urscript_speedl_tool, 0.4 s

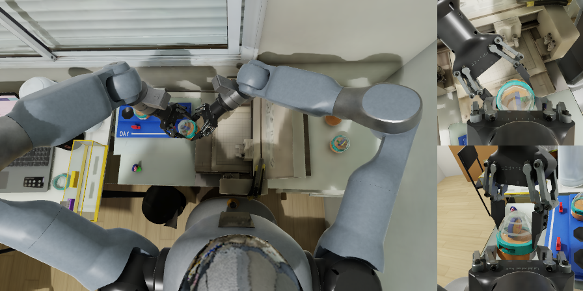R -136 842 243, -71 60 -38, -27 27 93, 64. L -142 817 247, 41 90 -14, -34 2 -94, 64. Camera 1002, -4 97 22, 100 5 0

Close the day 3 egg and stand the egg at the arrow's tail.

speedl(in_tool([0.000, 0.000, 0.000, 0.00, 0.00, 0.00]), a=5) # right
rq_move(198) # right
speedl(in_tool([0.001, 0.000, 0.000, 0.00, 0.02, 0.67]), a=5) # left
rq_move(200) # left
